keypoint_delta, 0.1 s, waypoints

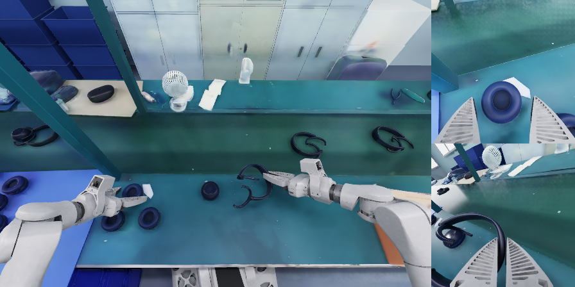R 219 664 317, -61 59 52, 78 35 52, 14. L -345 704 250, 18 85 50, 95 -1 -31, 114. Base. Camera 744, 0 81 59, 100 0 0

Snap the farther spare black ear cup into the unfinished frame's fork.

R501501501509503506487493492 L501505503504500498495500500 B500500500
